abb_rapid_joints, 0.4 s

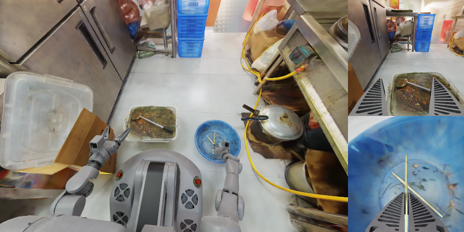R joints -47 -21 11 -47 15 -24 24, 462 -436 69, 55 10 -83, -16 -96 -23, 6. L joints 108 -1 -6 -164 -4 39 -5, 401 244 528, 92 -3 -40, -3 -100 1, 119. Camera 125 -138 1208, 48 7 -87, 7 -100 -4
T_ROB_R: MoveAbsJ [-47.4,-20.9,11.3,-47.0,14.8,-24.5,24.2], vmax, fine, tool0;
T_ROB_R: g_MoveTo 6.3;
T_ROB_L: MoveAbsJ [108.0,-0.7,-6.5,-163.7,-3.8,39.3,-4.5], vmax, fine, tool0;
T_ROB_L: g_MoveTo 118.8;

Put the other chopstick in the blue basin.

T_ROB_R: MoveAbsJ [-44.3,-18.8,11.6,-40.3,14.2,-20.8,20.3], vmax, fine, tool0;
T_ROB_R: g_MoveTo 2.2;
